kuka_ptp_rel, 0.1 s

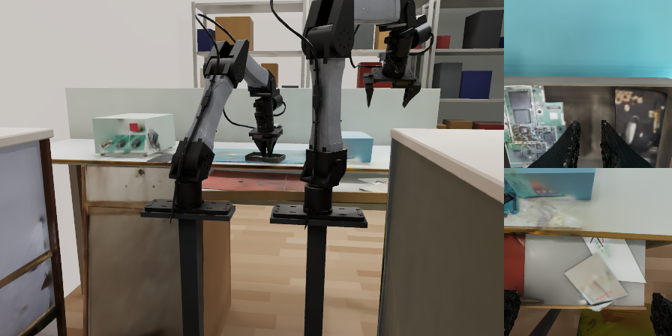R joints -45 88 94 -76 -21 -43, 275 -340 255, 48 2 -88, 2 -100 -2, 94. L joints -18 127 106 -58 0 -3, 450 8 65, 17 -5 -98, -26 -97 1, 18. Camera -828 -113 300, 97 13 -21, 14 -99 0

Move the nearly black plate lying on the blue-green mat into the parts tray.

L: PTP_REL {A1 -0.11, A2 -1.86, A3 0.09, A4 -0.22, A5 -0.11, A6 -0.09}
L: GRIP(15.9)
